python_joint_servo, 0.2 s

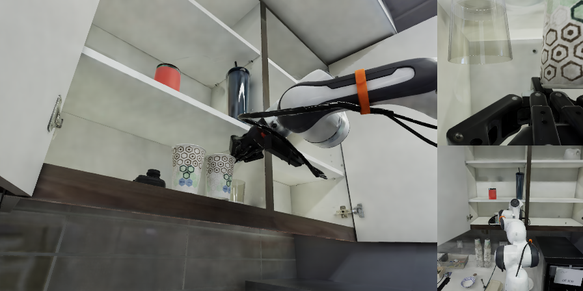R joints 10 -4 -5 -89 0 152 3, 720 52 785, 91 7 -40, -5 100 6, 4. Camera 207 505 542, 72 -57 40, -63 -77 4
arm.servo_j([0.173, -0.063, -0.096, -1.553, 0.002, 2.662, 0.049])
arm.gripper.move(0.004)

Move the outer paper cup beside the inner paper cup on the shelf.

arm.servo_j([0.175, -0.049, -0.093, -1.515, 0.000, 2.643, 0.055])
arm.gripper.move(0.000)
